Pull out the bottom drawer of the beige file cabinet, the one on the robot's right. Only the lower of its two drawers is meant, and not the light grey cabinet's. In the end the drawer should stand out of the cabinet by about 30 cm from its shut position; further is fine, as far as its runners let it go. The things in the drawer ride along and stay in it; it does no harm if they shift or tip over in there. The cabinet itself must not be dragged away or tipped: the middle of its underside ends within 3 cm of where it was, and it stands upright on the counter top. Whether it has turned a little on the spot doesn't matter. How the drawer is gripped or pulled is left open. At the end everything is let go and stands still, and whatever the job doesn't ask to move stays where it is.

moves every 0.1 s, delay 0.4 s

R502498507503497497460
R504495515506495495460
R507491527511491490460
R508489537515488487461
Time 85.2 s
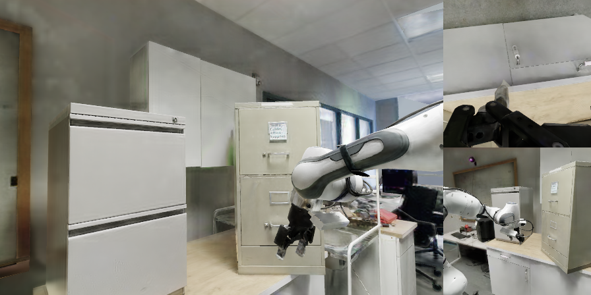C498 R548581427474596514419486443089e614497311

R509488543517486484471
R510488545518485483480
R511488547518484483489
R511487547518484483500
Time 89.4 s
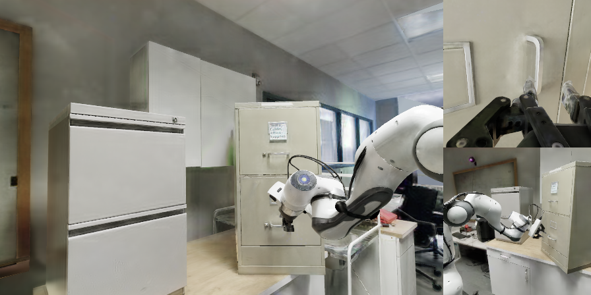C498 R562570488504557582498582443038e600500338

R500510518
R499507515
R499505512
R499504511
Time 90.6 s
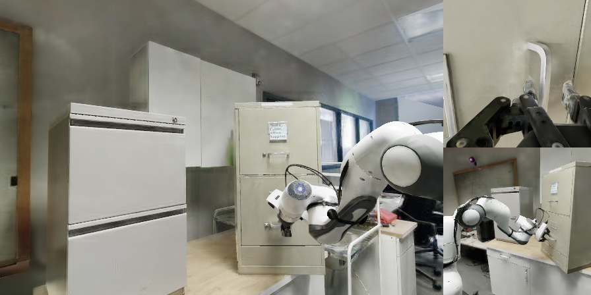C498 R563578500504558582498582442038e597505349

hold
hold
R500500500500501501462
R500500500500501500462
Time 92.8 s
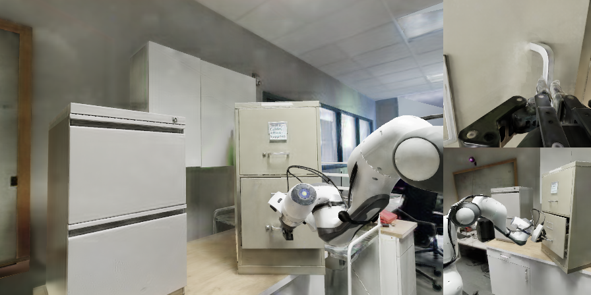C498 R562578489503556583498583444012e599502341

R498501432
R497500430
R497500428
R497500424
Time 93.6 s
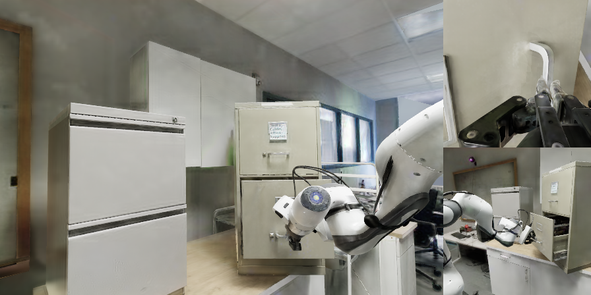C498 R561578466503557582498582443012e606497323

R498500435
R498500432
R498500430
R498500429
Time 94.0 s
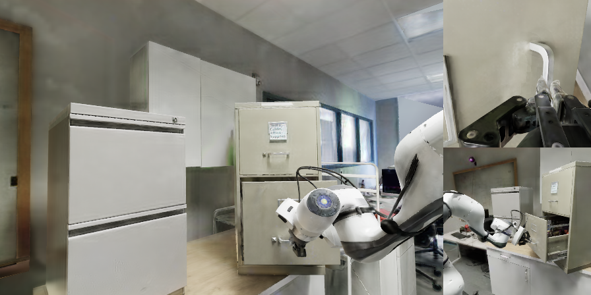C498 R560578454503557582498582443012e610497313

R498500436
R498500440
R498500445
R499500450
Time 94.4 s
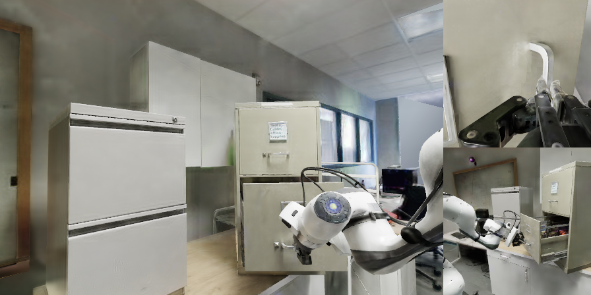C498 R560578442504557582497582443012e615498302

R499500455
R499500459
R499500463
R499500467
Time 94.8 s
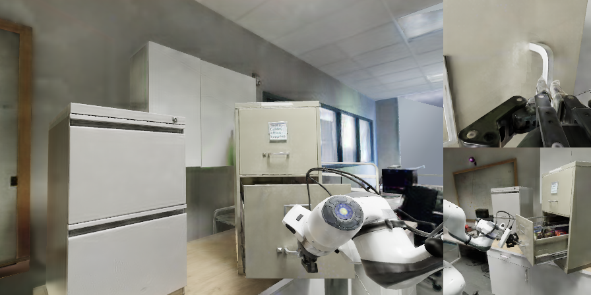C498 R559578431504557582497582443012e620501293

R500500469
R500500470
R500500470
R500500473
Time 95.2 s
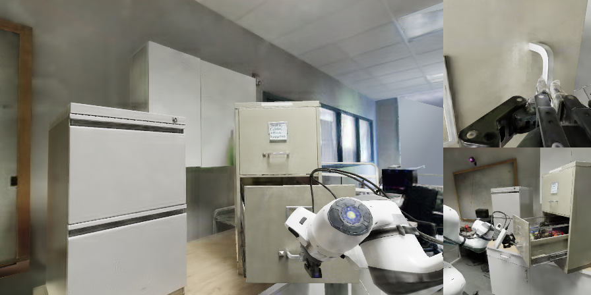C498 R559578425504557582497582443012e624503287

R500500476
R500500479
R500500481
R500500482
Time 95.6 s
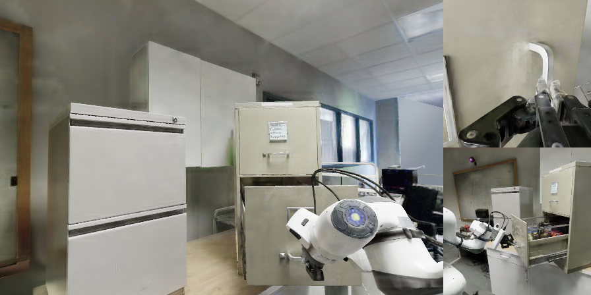C498 R559578421504557582497582443012e626505285

R500500482
R500500482
R500500482
R500500482
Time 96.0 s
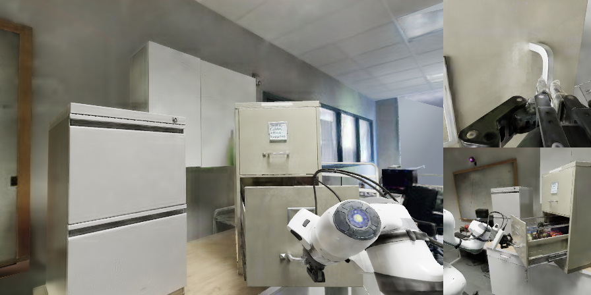C498 R559578421503557582497582443012e627506284

R500500482
R500500482
R500500482
R500500482
R500500482
R500499481499500499540
R500499480499500499540
R500496476499500499540
R504494474499501498540
R507489467499501497540
R507485460499501497540
R508489465499500497540
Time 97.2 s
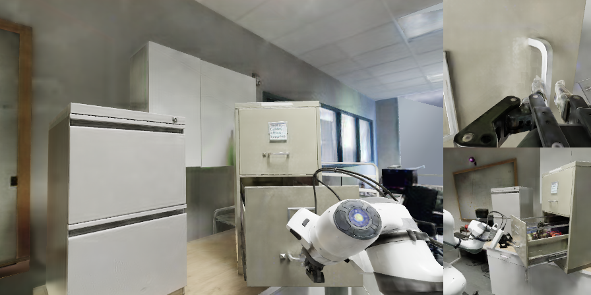C498 R557577419502557582496582443027e628506283

R510495473499500497531
R511503482498500497523
R511508487497501497514
R509509489497501496505
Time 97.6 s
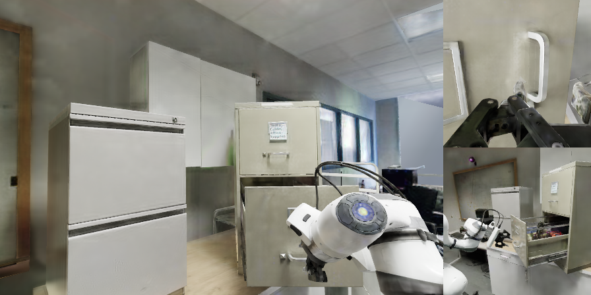C498 R555572412502556583495583444066e633511278

R508509490497500496500
R505506491498500497500
R503503494
R502501496
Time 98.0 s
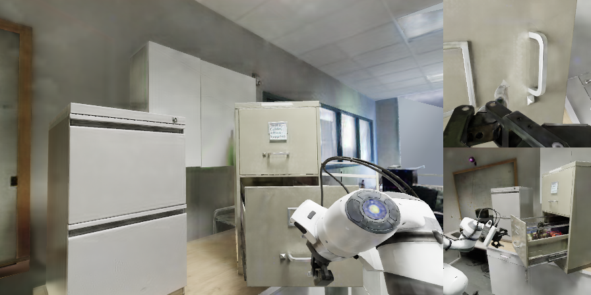C498 R557571410502556583495583444089e637514275

hold
hold
hold
hold
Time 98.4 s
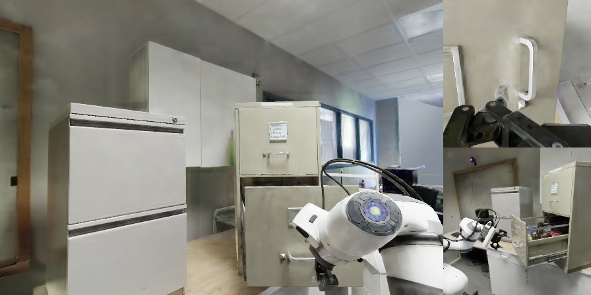C498 R558573408504557582497582443089e639515274

hold
hold
hold
hold
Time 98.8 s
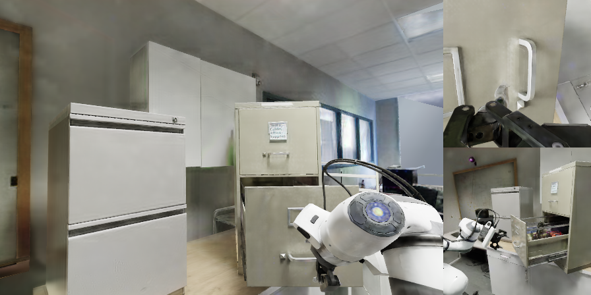C498 R559573407504557582497582443089e639516274

hold
hold
hold
hold
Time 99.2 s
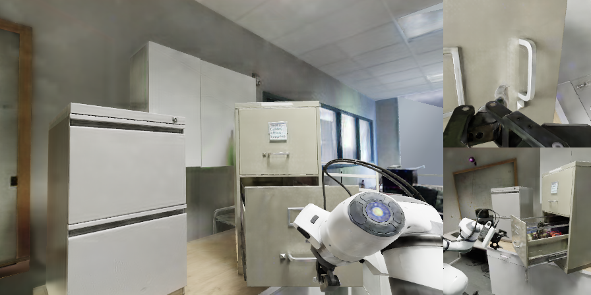C498 R559573407504557582497582443089e639516274

hold
hold
hold
hold
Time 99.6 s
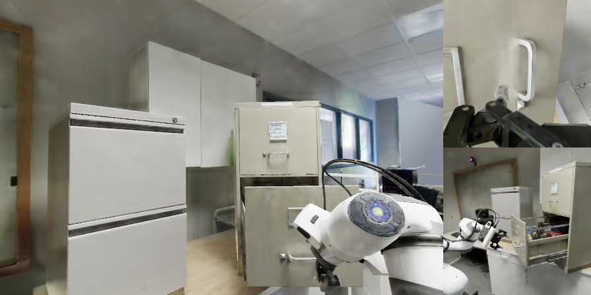C498 R559573407504557582497582443089e639516274

hold
R499499501
R499498501
R499498501
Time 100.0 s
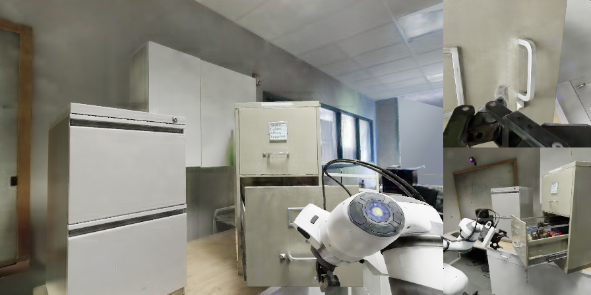C498 R559573407504557582497582443089e639516274

done
